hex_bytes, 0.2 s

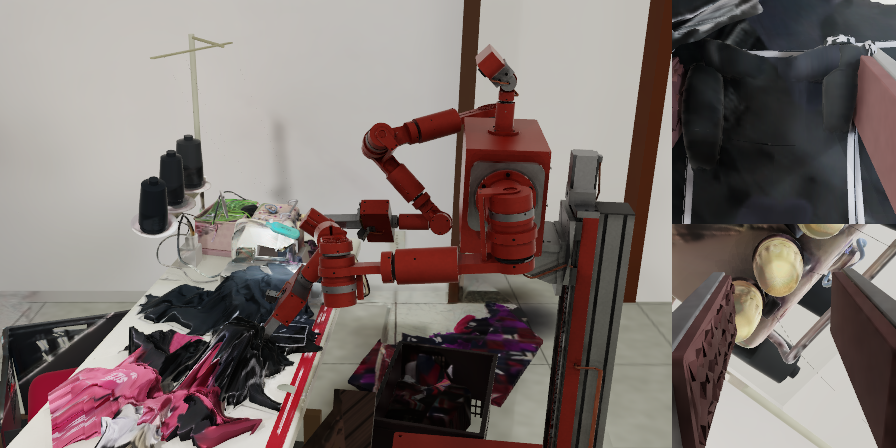R -17 722 1999, -98 6 17, -16 -74 -65, 29. L -168 869 1631, -57 82 7, 12 0 99, 46. Camera 904, 0 34 94, 100 0 0

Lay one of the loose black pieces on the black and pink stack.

800800800800800800B448FB7EF70F7FE8007FB89C
